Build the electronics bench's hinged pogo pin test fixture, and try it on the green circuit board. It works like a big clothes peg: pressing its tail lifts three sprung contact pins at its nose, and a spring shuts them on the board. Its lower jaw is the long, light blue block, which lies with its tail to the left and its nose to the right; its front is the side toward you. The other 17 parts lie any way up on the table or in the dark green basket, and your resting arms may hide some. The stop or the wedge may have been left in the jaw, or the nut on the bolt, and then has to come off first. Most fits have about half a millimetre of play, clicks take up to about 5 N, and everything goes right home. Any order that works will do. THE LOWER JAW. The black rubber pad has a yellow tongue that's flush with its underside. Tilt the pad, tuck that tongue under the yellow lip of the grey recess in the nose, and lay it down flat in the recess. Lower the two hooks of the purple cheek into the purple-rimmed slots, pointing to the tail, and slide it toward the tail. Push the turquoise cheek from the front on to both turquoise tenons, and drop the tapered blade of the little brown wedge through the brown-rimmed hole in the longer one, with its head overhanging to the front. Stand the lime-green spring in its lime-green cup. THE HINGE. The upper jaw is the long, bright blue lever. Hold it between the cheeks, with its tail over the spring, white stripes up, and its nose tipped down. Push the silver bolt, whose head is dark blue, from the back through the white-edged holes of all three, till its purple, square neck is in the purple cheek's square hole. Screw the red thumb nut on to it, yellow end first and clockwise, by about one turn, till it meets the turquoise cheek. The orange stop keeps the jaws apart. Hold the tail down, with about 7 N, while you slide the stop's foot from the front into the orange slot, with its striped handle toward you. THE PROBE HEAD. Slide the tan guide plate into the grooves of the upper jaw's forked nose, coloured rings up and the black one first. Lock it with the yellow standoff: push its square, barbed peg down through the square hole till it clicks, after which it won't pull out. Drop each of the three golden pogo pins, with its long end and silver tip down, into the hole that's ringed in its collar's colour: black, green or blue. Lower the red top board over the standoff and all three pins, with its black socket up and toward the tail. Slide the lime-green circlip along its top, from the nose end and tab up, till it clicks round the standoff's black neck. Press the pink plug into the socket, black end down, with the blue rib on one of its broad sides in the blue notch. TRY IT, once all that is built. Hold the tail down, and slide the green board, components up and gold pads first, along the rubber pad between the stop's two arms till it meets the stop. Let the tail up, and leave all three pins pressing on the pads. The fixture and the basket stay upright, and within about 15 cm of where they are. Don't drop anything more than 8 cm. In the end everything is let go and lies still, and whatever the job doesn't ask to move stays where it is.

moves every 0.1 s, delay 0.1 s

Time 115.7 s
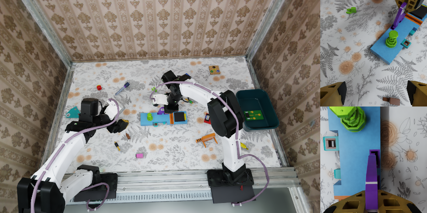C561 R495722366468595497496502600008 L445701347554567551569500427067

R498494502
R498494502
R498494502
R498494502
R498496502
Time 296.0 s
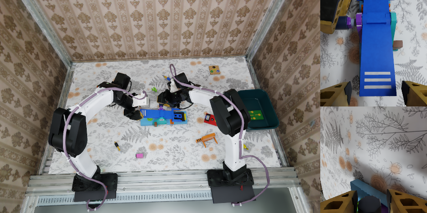C561 R488724378429569514570571501033 L467711359555583503505501400055

R503502480486491500500
R504502476481486499500
R505505474477484499500
R508511476476485499500
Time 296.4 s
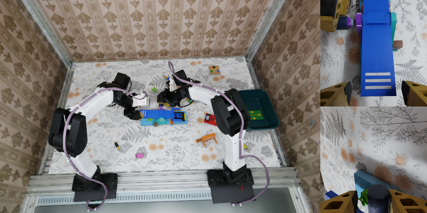C561 R488720376430572502572570503033 L467711359555583503505501400055

R508512475476486500500
R505510480479487501500
R503509488482488501500
R503509488482488501500
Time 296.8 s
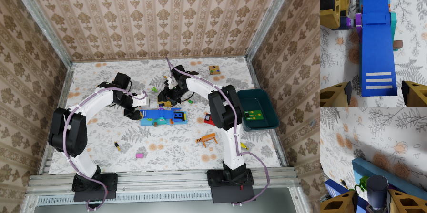C561 R489720375433572483573569503033 L467711359555583503505501400055

R505508485480488501500
R504508486483490501500
R503508488485493502500
R501509491488495503500
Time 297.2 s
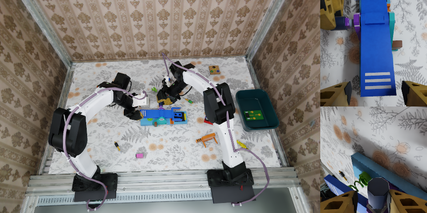C561 R489720375436571471573568506033 L467711359555583503505501400055

R500509495489496503500
R499510497490497503500
R499509497491498503500
R499509495492499504500
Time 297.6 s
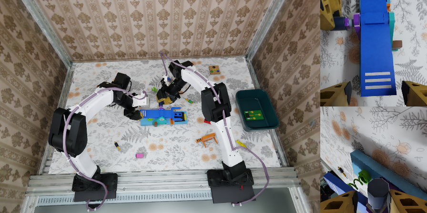C561 R489720376437571468573568508033 L467711359555583503505501400055

R499509495492500504500
R499509495492501503500
R499509495492501503500
R499509495492501503500
